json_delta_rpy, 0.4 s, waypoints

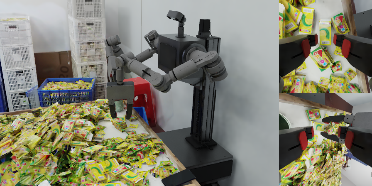R 396 -159 168, 3 69 -72, 5 72 69, 106. L 402 -60 50, -10 -30 -95, -95 32 0, 76. Camera 903 1675 883, -32 -88 -34, -94 34 0

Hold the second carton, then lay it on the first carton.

{"right": {"position": {"x": 3.2, "y": 0.9, "z": 1.5}, "rotation": {"roll": 0.2, "pitch": -0.3, "yaw": -0.1}}, "left": {"position": {"x": 0.1, "y": 0.0, "z": 0.0}, "rotation": {"roll": 0.0, "pitch": -0.1, "yaw": 0.1}, "grip": 0.66}}
